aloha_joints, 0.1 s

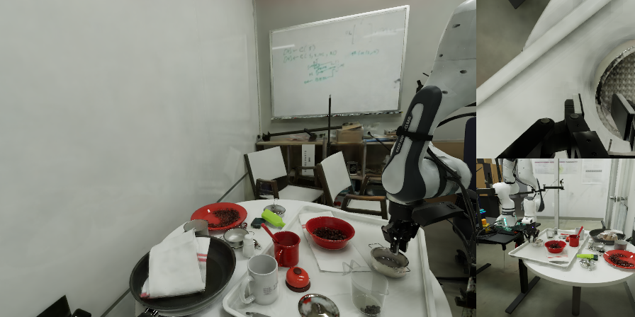R joints -13 23 -8 -152 29 174 -10, 352 -189 53, 1 -1 -100, 63 78 -1, 27. Camera 390 579 527, 56 -79 -24, -83 -56 -7
[-0.229, 0.402, -0.147, -2.645, 0.506, 3.041, -0.174, 0.32]

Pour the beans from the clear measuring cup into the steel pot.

[-0.014, 0.211, -0.384, -2.657, 0.295, 2.775, 0.031, 0.33]
